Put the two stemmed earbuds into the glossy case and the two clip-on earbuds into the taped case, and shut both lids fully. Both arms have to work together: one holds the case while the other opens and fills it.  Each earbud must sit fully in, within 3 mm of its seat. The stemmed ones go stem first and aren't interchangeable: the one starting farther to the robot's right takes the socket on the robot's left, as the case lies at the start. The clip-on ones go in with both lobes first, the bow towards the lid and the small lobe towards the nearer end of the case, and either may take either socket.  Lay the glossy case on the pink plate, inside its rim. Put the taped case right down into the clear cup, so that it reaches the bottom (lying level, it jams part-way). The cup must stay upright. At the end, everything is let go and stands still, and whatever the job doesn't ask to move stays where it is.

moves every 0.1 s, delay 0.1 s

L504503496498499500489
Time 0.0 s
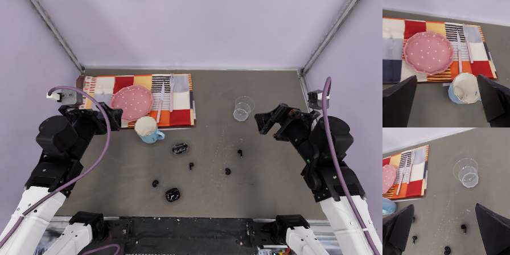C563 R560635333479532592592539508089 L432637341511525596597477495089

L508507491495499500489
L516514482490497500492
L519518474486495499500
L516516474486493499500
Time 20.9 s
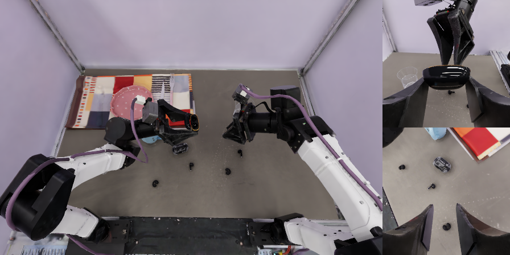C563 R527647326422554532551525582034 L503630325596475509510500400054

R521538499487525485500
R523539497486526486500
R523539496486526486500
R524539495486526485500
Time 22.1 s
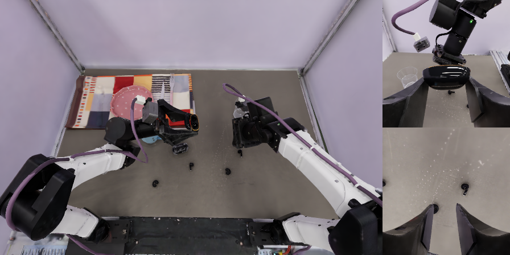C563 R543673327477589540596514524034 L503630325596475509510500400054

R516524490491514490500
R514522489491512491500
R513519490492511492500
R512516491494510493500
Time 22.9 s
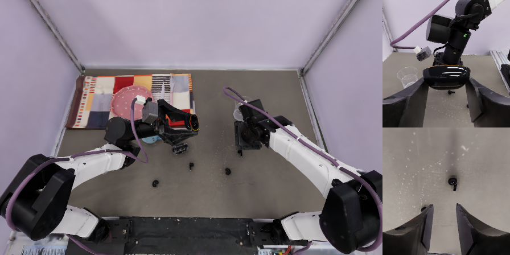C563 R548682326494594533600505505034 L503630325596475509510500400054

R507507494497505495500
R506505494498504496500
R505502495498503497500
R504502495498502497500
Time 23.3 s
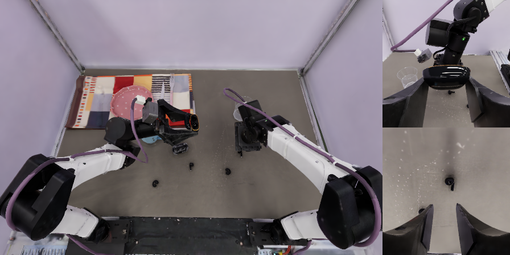C563 R549684326497595531600503501034 L503630325596475509510500400054

R504502495498502497500
R504502495498502497500
R503502496
R502501497
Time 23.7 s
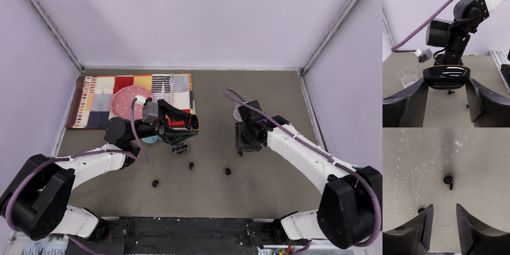C563 R549684325499595530600502500034 L503630325596475509510500400054

R502501498
hold
hold
hold
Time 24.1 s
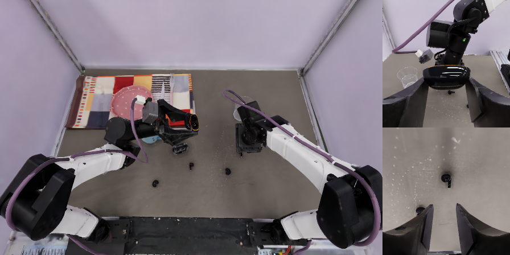C563 R550684324500596529600500499034 L503630325596475509510500400054

hold
R500504503
R500509505501502501500
R501518509501504501500
R502524512501505501500
R503526513502506501500
R504521509502505501500
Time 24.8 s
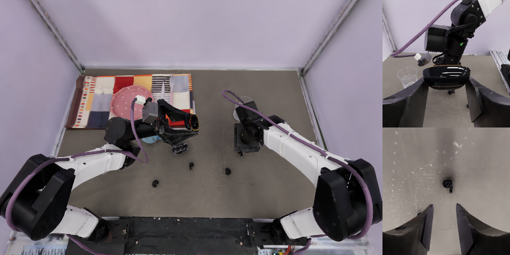C563 R549687325501596528600500498034 L503630325596475509510500400054

R506519507502504501500
R506517506502504500500
R506518505501503500500
R506518503500503500500
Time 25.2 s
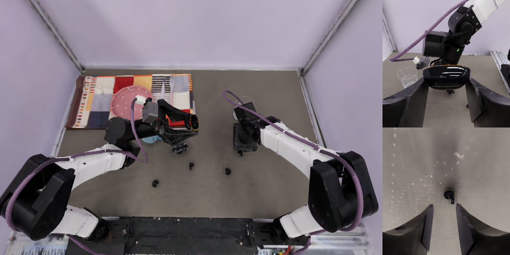C563 R549692328501596529600500495034 L503630325596475509510500400054

R507517503
R507514502
R507514501
R506515500
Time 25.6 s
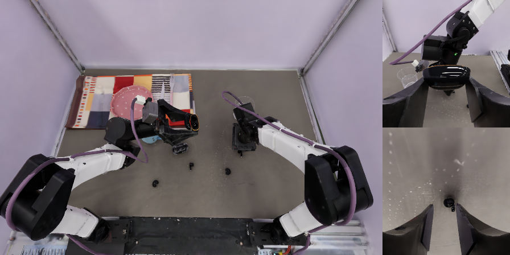C563 R549695329501596529600500494034 L503630325596475509510500400054

R506513500
R506512499
R507509498
R507508498
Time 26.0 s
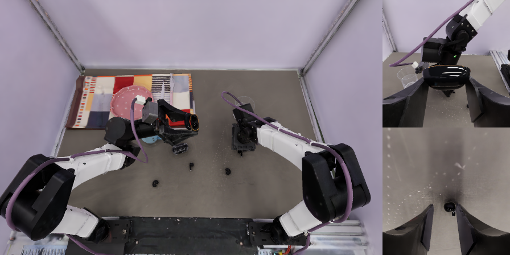C563 R549696330501596529600500494034 L503630325596475509510500400054

R507508497
R507508497
R505506497
R502503499
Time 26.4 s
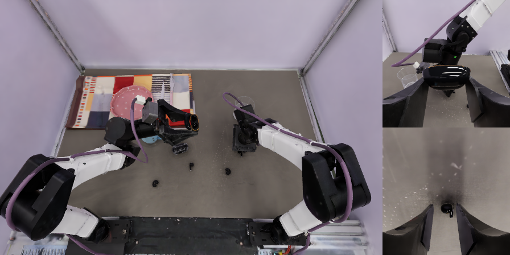C563 R550698329502596529600500493034 L503630325596475509510500400054

hold
hold
hold
hold
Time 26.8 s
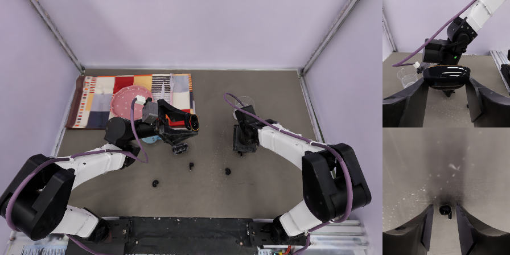C563 R551698330502596529600500492034 L503630325596475509510500400054

hold
R500502499 L500501499500502500490
R500503499 L500502499500504501490
R500504499 L500502499500504501490
R500504500 L500502498500503501490
R500503500 L500501496
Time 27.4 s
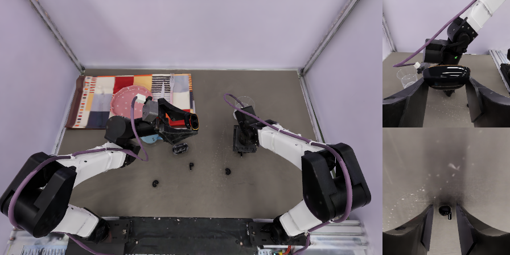C563 R551699329502596529600500492034 L503631325597476508509500400054

R499502501 L501500496
R499502501500500500466 L500500497
R499502501500500500466 L500500498
R499502500500500500478
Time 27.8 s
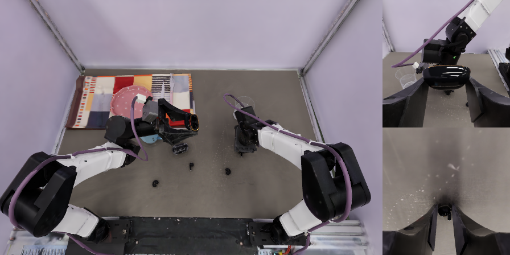C563 R551699329502596529600500492020 L503631325597476507507500400054

R499502500500500501484
R499502500500500501484
R499502500500500501484
R499502500
hold
R499495499
R499489498
R499474496
R498460494501500502490
R498458494
R493448499507500508490
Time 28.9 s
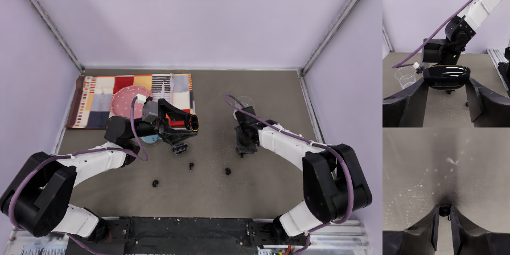C563 R551698328502596527600500493017 L503631324597476506506500400054

R490445501511499513490
R487445500513498518490
R486446499515498522490
R485452496514497523490
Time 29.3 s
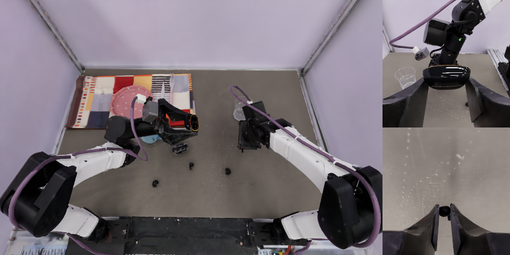C563 R549684329491592538599512494017 L503631324597476506506500400054

R483456497514496524490
R480454501516495525490
R479452503518495526490
R478450503519493526490
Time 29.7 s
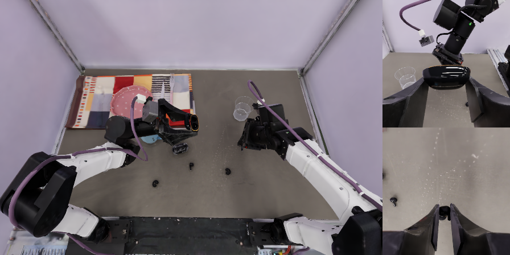C563 R546674328472583549594533498017 L503631324597476506506500400054

R477448503520492526490
R477448504520490525490
R476448503521488525490
R477447503522486524490
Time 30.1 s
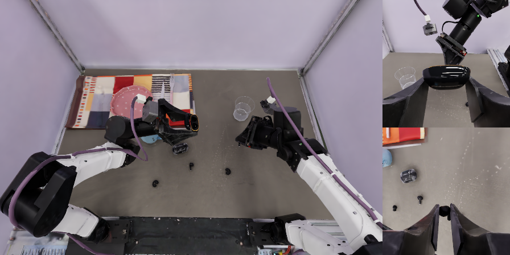C563 R542664328453566559585552509017 L503631324597476506506500400054

R477446502522485524490
R477444501523484523490
R476443500524484522490
R477443498525482521490
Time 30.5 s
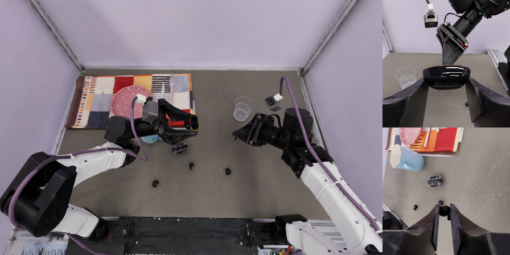C563 R538656330438548562573564524017 L503631324597476506506500400054

R477442497526481519490
R479443496527480517490
R479444495527479515490
R480449495527479514490
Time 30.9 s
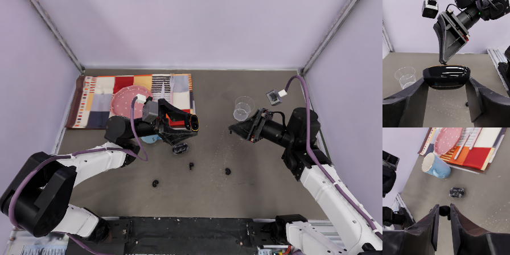C563 R532645330423524559557569546017 L503631324597476506506500400054

R481452494526479512490
R482453493527479510490
R483453491528479508490
R483452490529478506490
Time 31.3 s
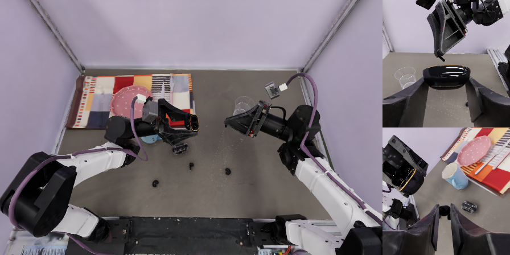C563 R527635331411502546537562569017 L503631324597476506506500400054

R482450490530478504490
R482446491531478502490
R481447490532479501490
R479452488531479499490
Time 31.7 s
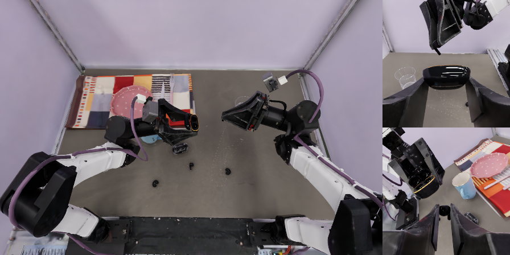C563 R523627332404490528520547586017 L503631324597476506506500400054

R479458488529480498490
R473467488524483498490
R469474488520487499490
R474482490514491500490
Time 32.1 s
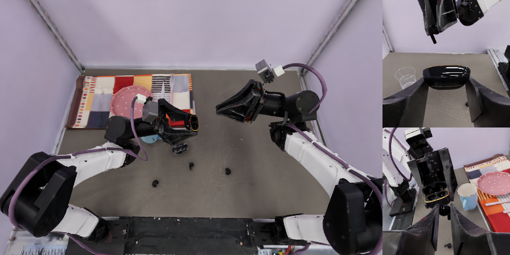C563 R517618330401488507504525597017 L503631324597476506506500400054

R477488493509495500490
R480491498505499500490
R479492498504500500490
R479490499503501501490
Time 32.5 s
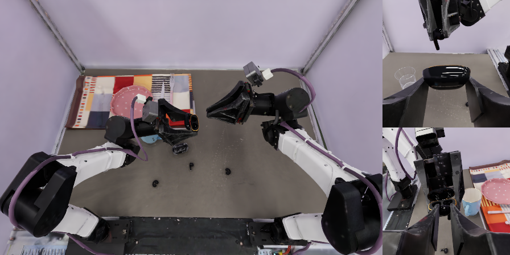C563 R510618328401489499497518598017 L503631324597476506506500400054

R482488502503502502490
R486486503503503502490
R487486504503503502490
R487487503503503502490
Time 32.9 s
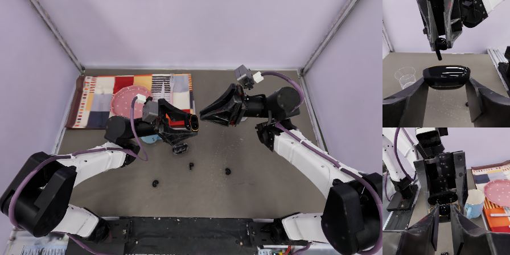C563 R506620327401489498496517598017 L503631324597476506507500400054

R486487503502502502490
R486487503502502501490
R489487503502502501490
R492486503502502501490
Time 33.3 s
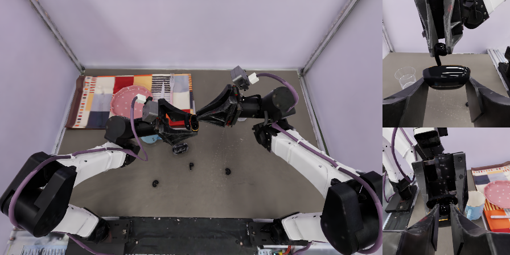C563 R504620327401489498496517599017 L503631324597476506507500400054

R494486503502502501490
R495485502502502501490
R495485502502502501490
R495485502502502502490
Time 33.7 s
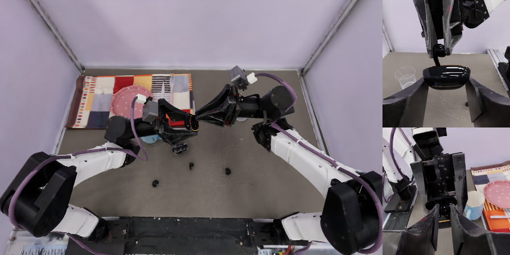C563 R503620327401489498497517599017 L503631324597476506507500400054

R496486501502502502490
R498490500
R499493499
R500495498
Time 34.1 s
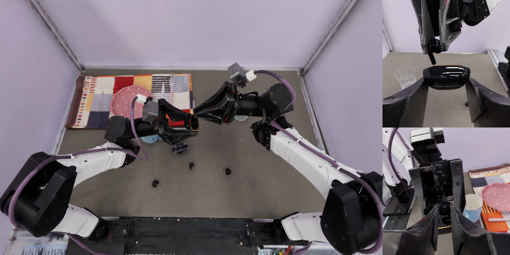C563 R502618328401488500498516599017 L503631324597476506507500400054

R501495497
R501495497
R501496498
R501498499
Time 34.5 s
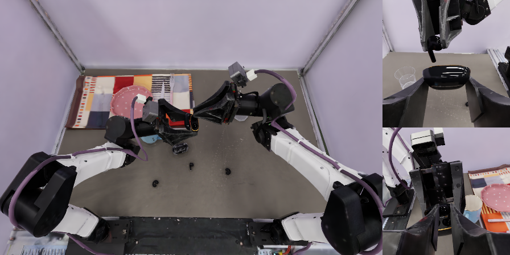C563 R502617328401488501499516599017 L503631324597476506507500400054

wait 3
R497502500
R494504501500499501490
R494504501
R495503501
R497506503
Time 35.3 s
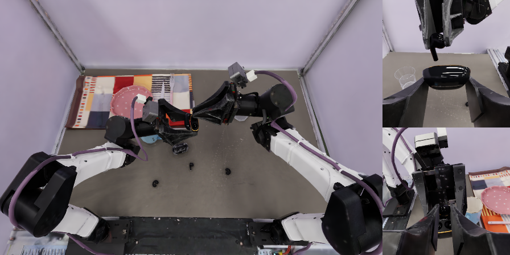C563 R501616327401487499498514599017 L503631324597476506507500400054

R497508504
R497511504
R497514504
R497517504497501500490
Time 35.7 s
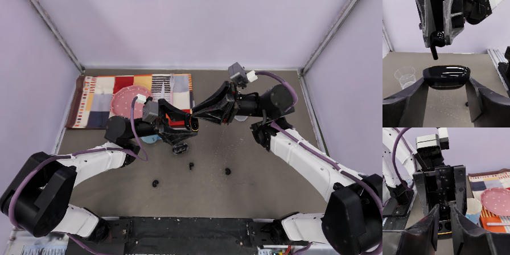C563 R501616327401486499497512599017 L503631324597476506507500400054

R497519504496501500490
R498522504496501499490
R498525503495500499490
R499527503494500499490
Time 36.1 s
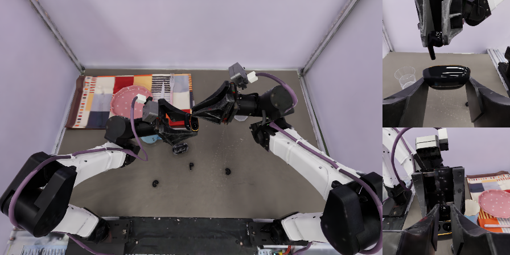C563 R501616327401485499498510599017 L503631324597476506507500400054

R499526502494500499490
R499523501494500499490
R500519501494500499490
R499518501494500499490
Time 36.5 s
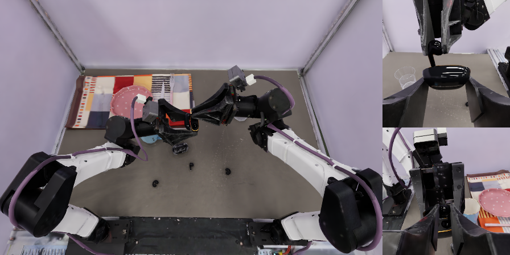C563 R501618327401485499497510599017 L503631324597476506507500400054

R499519502494500498490
R499520502494500498490
R499518502494500498490
R500512501496501499490
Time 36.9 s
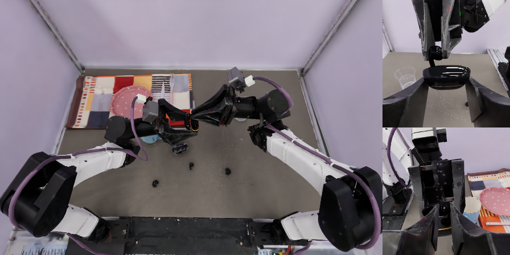C563 R500620328401485499497511599017 L503631324597476506507500400054

R500504500
hold
hold
hold
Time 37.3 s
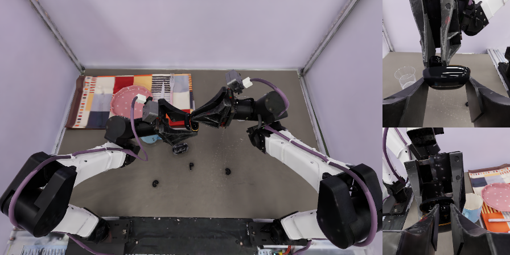C563 R500623328401486500498515599017 L503631324597476507507500400054

R500499500500500500514
R500499499500500500505
hold
R500498499500500500495
R500498499
